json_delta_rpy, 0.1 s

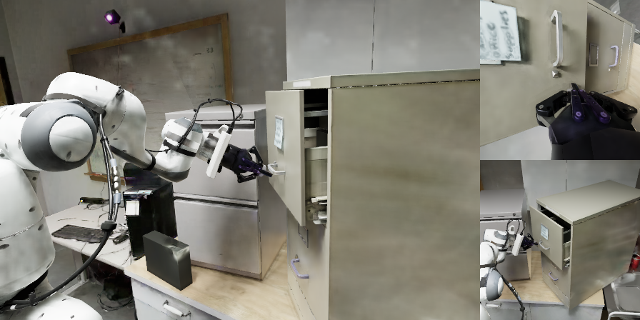R 625 -130 494, 42 -80 -44, -24 37 -90, 0. Camera -168 -555 750, 81 54 -23, 54 -84 -6

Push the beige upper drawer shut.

{"arm": {"position": {"x": 5.0, "y": -5.9, "z": 0.0}, "grip": 0.01}}
